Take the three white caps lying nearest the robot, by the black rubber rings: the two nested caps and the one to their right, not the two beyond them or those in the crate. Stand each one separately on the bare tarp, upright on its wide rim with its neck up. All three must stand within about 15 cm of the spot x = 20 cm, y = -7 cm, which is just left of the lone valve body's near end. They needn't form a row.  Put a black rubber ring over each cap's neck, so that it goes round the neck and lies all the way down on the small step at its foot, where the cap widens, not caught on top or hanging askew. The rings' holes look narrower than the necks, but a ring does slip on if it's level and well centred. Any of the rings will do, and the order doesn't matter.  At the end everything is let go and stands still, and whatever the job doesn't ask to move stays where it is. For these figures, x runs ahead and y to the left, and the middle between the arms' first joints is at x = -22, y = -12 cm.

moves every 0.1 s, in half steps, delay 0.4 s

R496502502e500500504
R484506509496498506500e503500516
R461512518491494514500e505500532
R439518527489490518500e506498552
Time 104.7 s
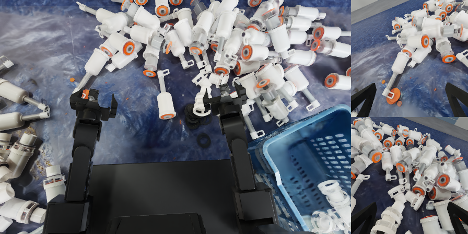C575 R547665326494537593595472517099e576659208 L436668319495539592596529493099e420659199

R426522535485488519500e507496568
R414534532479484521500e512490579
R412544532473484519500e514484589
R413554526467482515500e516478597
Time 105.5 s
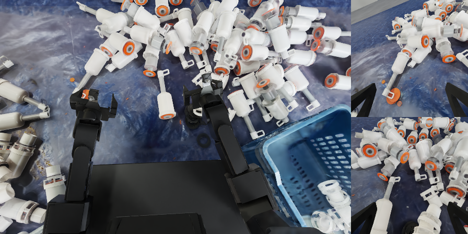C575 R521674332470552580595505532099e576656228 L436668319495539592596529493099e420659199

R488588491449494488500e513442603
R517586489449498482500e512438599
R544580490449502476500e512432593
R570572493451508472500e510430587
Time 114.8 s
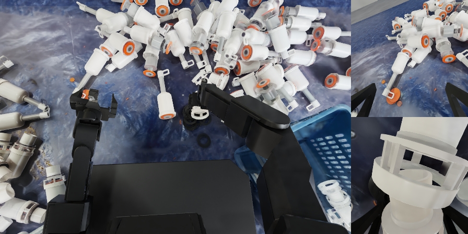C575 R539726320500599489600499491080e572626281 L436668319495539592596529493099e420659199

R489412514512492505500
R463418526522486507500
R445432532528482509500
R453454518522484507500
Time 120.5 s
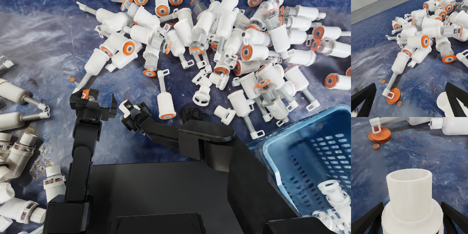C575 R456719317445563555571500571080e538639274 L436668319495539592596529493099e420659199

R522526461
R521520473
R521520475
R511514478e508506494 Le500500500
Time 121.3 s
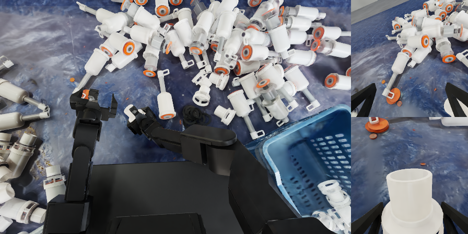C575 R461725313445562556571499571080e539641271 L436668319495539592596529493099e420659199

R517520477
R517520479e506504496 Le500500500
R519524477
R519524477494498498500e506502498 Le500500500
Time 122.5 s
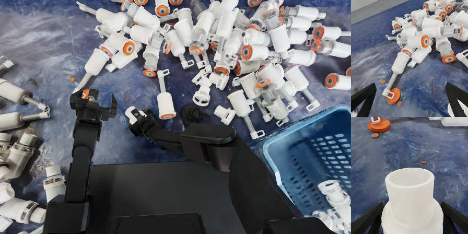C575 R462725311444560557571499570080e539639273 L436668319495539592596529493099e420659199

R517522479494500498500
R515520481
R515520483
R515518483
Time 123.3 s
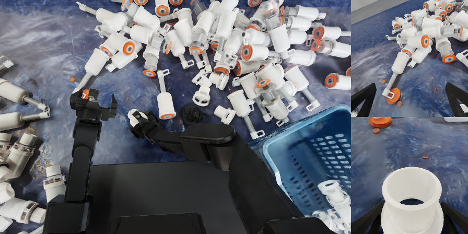C575 R463727309444561556570500571080e539639273 L436668319495539592596529493099e420659199

R496498502
R496496502
R496496502
R496496502
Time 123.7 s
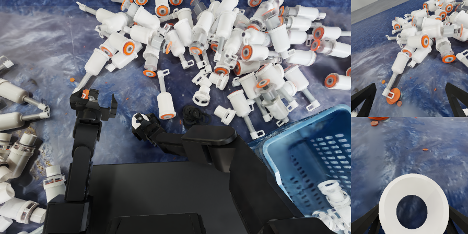C575 R466730307445563555570500571080e540640273 L436668319495539592596529493099e420659199

R496498502
R498496502
R498496502
R496498502
R498498502
R498498502
R496496502
hold
hold
R498500500500500500514
R498500500500500500514
R500500500500500500510
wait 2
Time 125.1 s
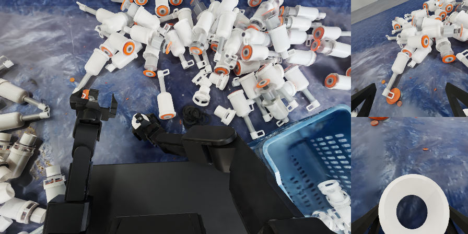C575 R466730307445563555570500571088e540640273 L436668319495539592596529493099e420659199

hold
hold
R502486496498500498500
R506472494
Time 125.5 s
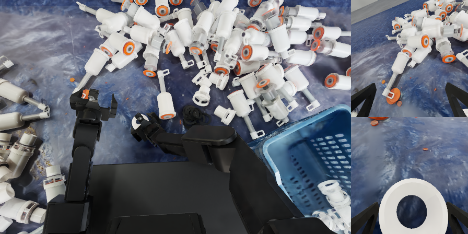C575 R466730307445563555570500571094e540639273 L436668319495539592596529493099e420659199

R511440486490500494500
R527422489483500483500
R532412499480506491500
R536416508482514497500
R551446514482522497500
R559464525486526499500
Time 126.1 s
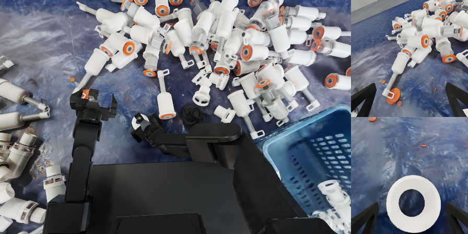C575 R470723305453573551573499569094e546636277 L436668319495539592596529493099e420659199

R551474532492522500500
R552480536490522500500
R562486539488526499500
R560486541492524500500
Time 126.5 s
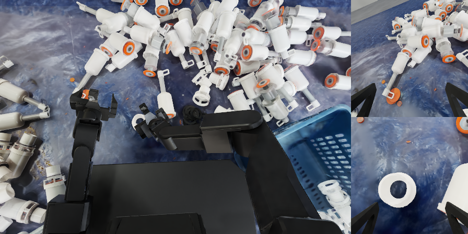C575 R481712308464581547583504556094e557629282 L436668319495539592596529493099e420659199

R566490543492524498500
R566490541490526498500
R560488541492524498500
R566488545492526498500
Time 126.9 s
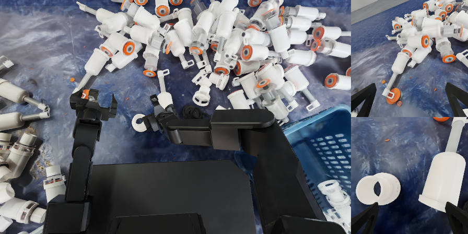C575 R490711313472585545590507544094e563627283 L436668319495539592596529493099e420659199

R570490547490528498500
R568492547492526496500
R576494549492528494500
R576496547490530496500
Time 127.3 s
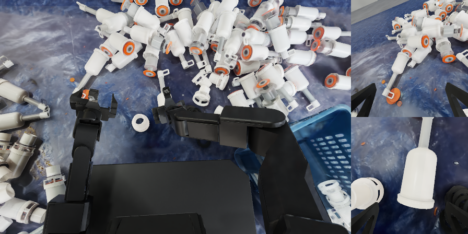C575 R500710317479589541595509528094e569625283 L436668319495539592596529493099e420659199

R570496545492526496500
R576498547492526496500
R580502548490530496500
R574500545492528494500
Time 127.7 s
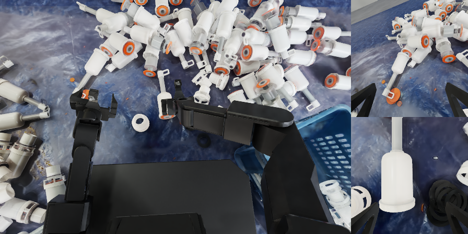C575 R510710323488593536599509511094e572623283 L436668319495539592596529493099e420659199

R578500548492528494500
R574500543490528496500
R574500543492526496500
R551498532496516496500
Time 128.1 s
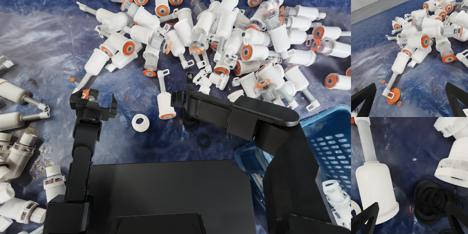C575 R522711329496595530600507494094e574622283 L436668319495539592596529493099e420659199

R541498526496514496500
R535500522496514498500
R533498526498514498500
R527494523498512500500
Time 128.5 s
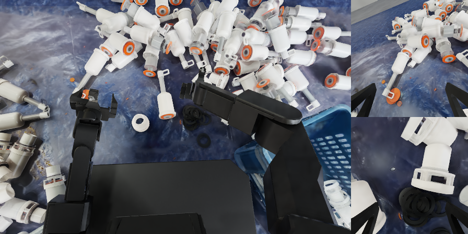C575 R532712335501597523598503479094e575620284 L436668319495539592596529493099e420659199

R519494521498510500500
R515494519498508500500
R511496517498506500500
R505496516500506500500
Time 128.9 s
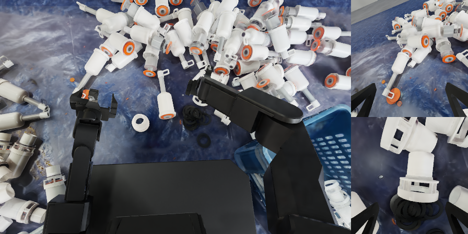C575 R539713337505598519596501471094e575619285 L436668319495539592596529493099e420659199

R503496516500506500500
R497494514
R493492514
R489492512
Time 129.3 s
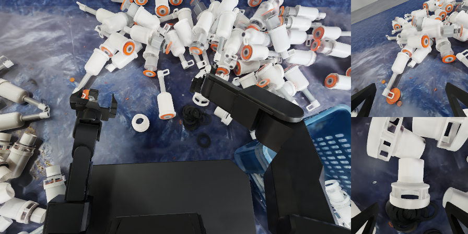C575 R543714338507598517594499467094e575618285 L436668319495539592596529493099e420659199

R490494508
R488494507
R488494507
R490494508
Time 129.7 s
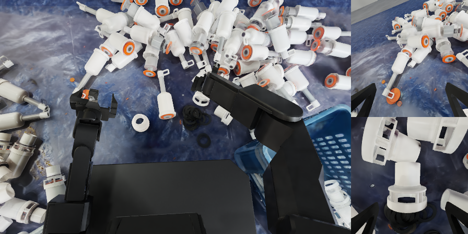C575 R545714339507598516594499465094e574618286 L436668319495539592596529493099e420659199

R496496504
hold
hold
hold
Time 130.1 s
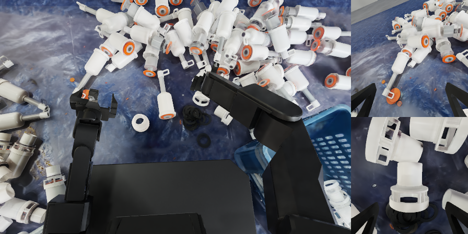C575 R543713340507598517594500466094e574618286 L436668319495539592596529493099e420659199

R502508500
R502514500500502500500
R502518498
R498520496
R498522492498502500500
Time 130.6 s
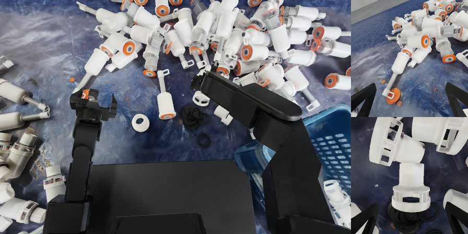C575 R543713341506598517594500466094e573618286 L436668319495539592596529493099e420659199

R500526490
R501528488496504500500
R503528488
R503528488
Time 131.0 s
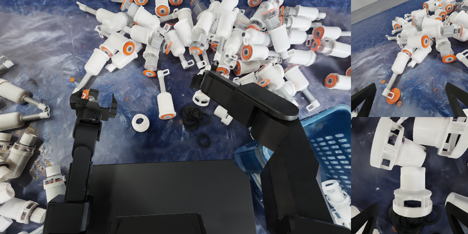C575 R543714342506598518593501464094e571619286 L436668319495539592596529493099e420659199

R503528488
R503528486
R501526486
R503526488
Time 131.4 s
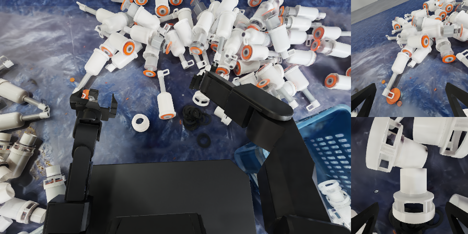C575 R543717342506598517593501463094e568620286 L436668319495539592596529493099e420659199

R503526488
R503526488
R503528486
R503528488
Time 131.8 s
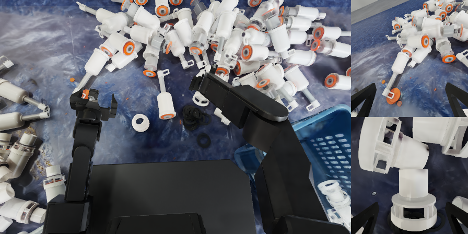C575 R543720342506598517593501463094e566621286 L436668319495539592596529493099e420659199

R503528486
R505520486
R507514488
R504510490
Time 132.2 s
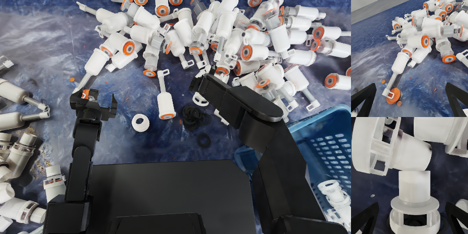C575 R542723342505598517593501463094e563622286 L436668319495539592596529493099e420659199

R504510490
R500510490
R502510490
R500510490
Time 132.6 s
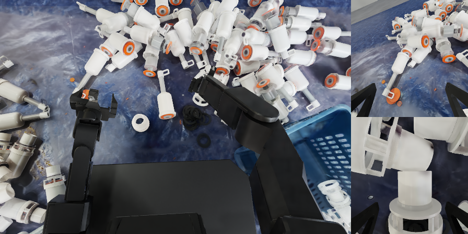C575 R543725342506598516593501462094e562623286 L436668319495539592596529493099e420659199

R500506492
hold
hold
hold
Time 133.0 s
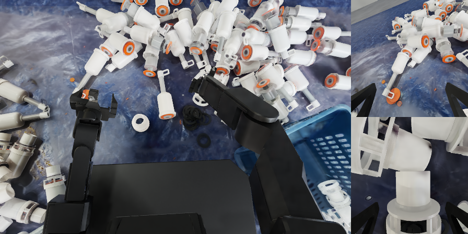C575 R543726341506599516593500462094e562624286 L436668319495539592596529493099e420659199

R500508500
R500514498
R502518496
R504518494
R508514496500502498495
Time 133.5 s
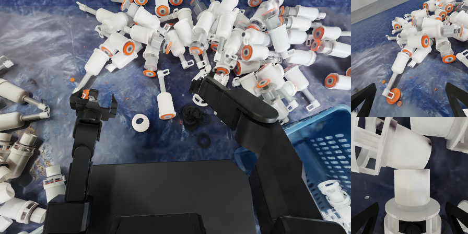C575 R542726341506599516593501463094e561624285 L436668319495539592596529493099e420659199

R508514498500502498495
R506512498498500498495
R504508498
R504504498500502498495
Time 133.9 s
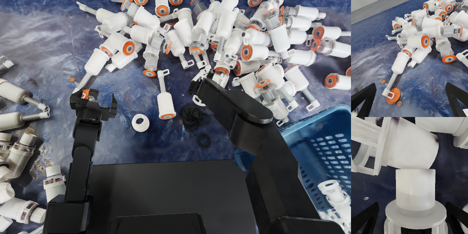C575 R542729341506598516593501463091e557625285 L436668319495539592596529493099e420659199

R508502498500502498495
R504502498500500500495
R504502498500500500495
R504502498498500500495
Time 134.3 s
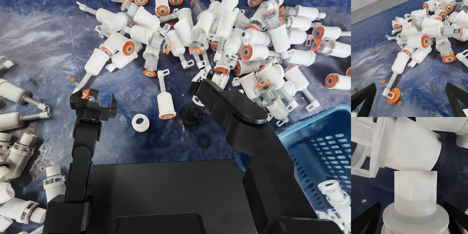C575 R542730341506598516593501463086e555626285 L436668319495539592596529493099e420659199

R504502498498500500495
R504502498500500498509
R504502498
hold
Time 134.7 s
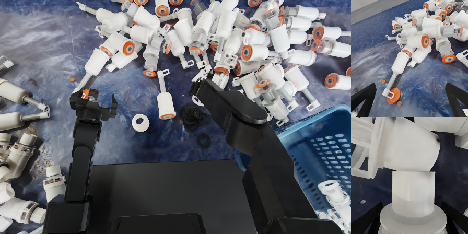C575 R542730341506599516593501463081e555626285 L436668319495539592596529493099e420659199

hold
hold
R502480498
R502460498
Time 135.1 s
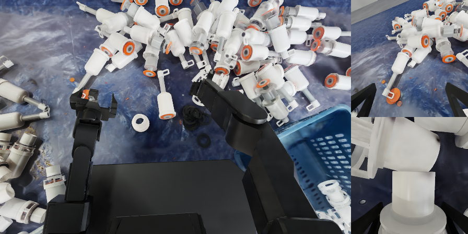C575 R542730340507599516593499462081e558625285 L436668319495539592596529493099e420659199

R494428506502496504500
R502406510504496504500
R477400515512486511500
R458410508513478513500
R443438481513470515500
R443456471517466515500
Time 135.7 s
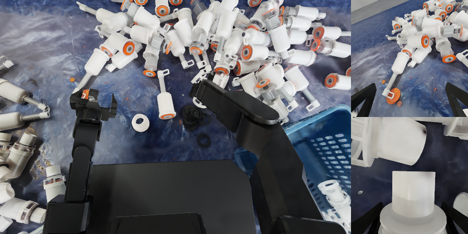C575 R544723337510599513592496462081e566623285 L436668319495539592596529493099e420659199

R450470462517464513500
R454486450515464513500
R453498442513464513500
R457498442514464511500
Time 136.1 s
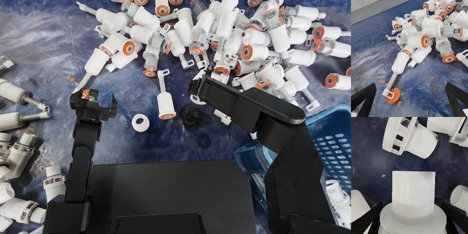C575 R534710336498597525598507479081e578619283 L436668319495539592596529493099e420659199

R458498444516464511500
R458498446516464511500
R460500444514466511500
R462500444514466511500
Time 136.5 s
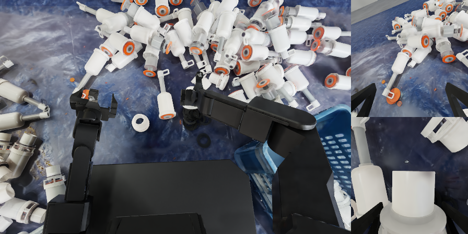C575 R524709326483593533599516506081e584621280 L436668319495539592596529493099e420659199

R464500446514466511500
R464500446514466511500
R464502446514468511500
R464502446514468509500
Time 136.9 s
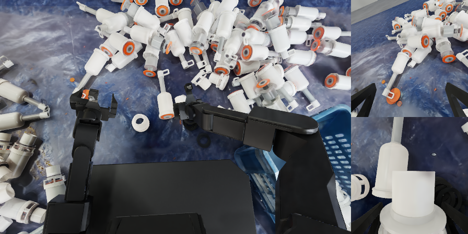C575 R513710316467587537592521533081e586622277 L436668319495539592596529493099e420659199

R464502446514466509500
R458500446514466511500
R452502450514466511500
R448504452514466511500
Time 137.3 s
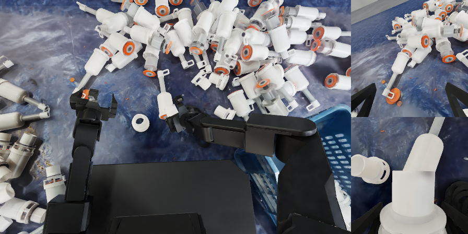C575 R504711305452580536579522557081e585624276 L436668319495539592596529493099e420659199

R436508459515464513500
R435510469516466511500
R441516479516468509500
R437516483516466509500
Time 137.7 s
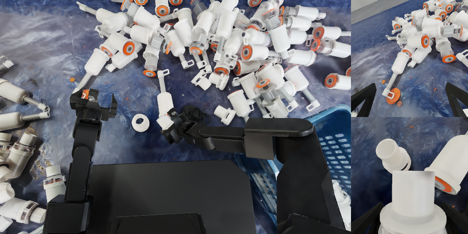C575 R496711295438572531561521576081e583626276 L436668319495539592596529493099e420659199

R436516491518466509500
R434514493518468509500
R442512501518472507500
R452508506516476507500
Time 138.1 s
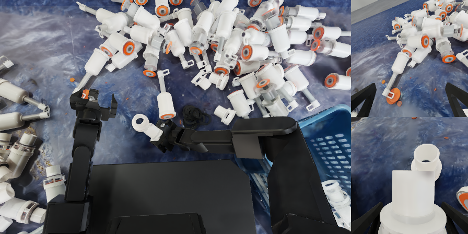C575 R483714286425563520538517591081e573629278 L436668319495539592596529493099e420659199

R461506512514480505500e460506502
R479502519510490502500e482504499
R481498521506496504500
R476498505506492504500
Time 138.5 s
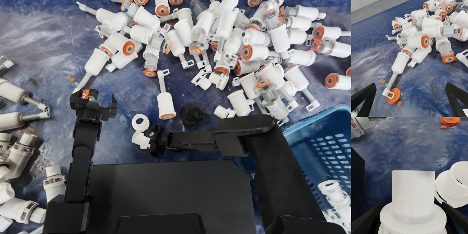C575 R471717281418556508516510598081e562631280 L436668319495539592596529493099e420659199

R470498501506490504500
R474498497506490504500
R484502501506492502500
R486502503504494502500e490506496
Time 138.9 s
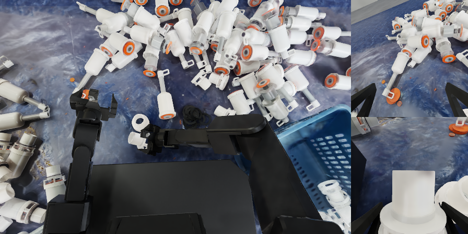C575 R467718282416554503507504600081e556632280 L436668319495539592596529493099e420659199

R482500503504492502500e488508493
R480498505502496504500
R484494509
R489492512
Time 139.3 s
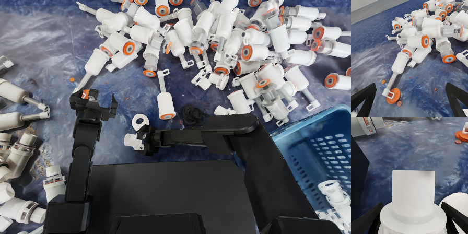C575 R464719280415553499500501600081e553633280 L436668319495539592596529493099e420659199

R493492512
R494492510
R494490510
R494492508
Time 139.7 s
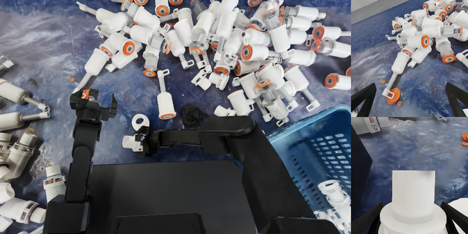C575 R463720280415552497497501600081e551634279 L436668319495539592596529493099e420659199

R494494506
R496494504
R498496502
hold
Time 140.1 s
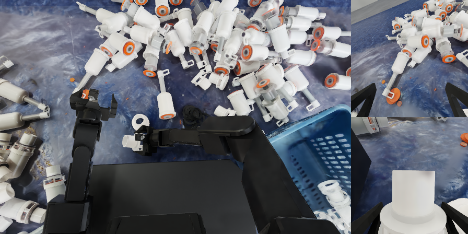C575 R462720280415552498498501600081e551634279 L436668319495539592596529493099e420659199

hold
R502516502
R506532504
R514542505502502498500
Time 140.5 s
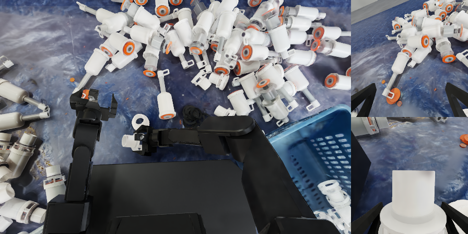C575 R462720281414551498498501600081e550634279 L436668319495539592596529493099e420659199

R522544495
R532536491
R536526494
R540520494
R546524494
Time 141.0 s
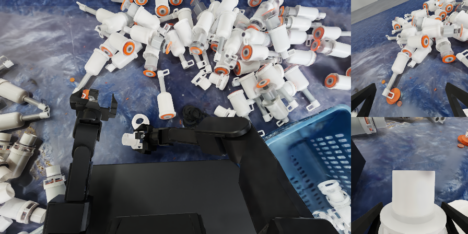C575 R463723282413550499499499600081e548635278 L436668319495539592596529493099e420659199

R556530497498502494500
R556532499498502494500e531512487
R550530496500502494500e527512487
R538524500498506494500
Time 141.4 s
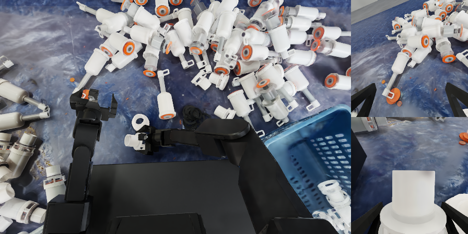C575 R464725282413548498498499600081e549636276 L436668319495539592596529493099e420659199

R540526498498504494500
R546530498498502492500
R550534498498502492500
R554536498498504492500
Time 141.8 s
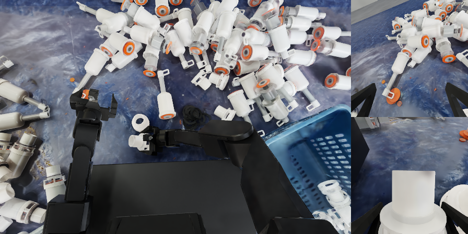C575 R468726281412548498497499600081e551637276 L436668319495539592596529493099e420659199

R554536498498504490500
R550536496499502488500
R548534496499502488500
R544532494498502490500
